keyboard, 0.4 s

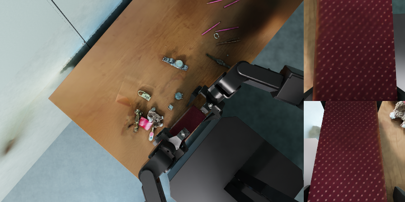R 175 948 46, -53 65 -55, -73 0 69, 84. L 92 952 -48, 37 84 40, 73 0 -69, 69. Camera 981, 0 100 9, 100 0 0

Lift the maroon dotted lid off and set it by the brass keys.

R> x16 L> x5
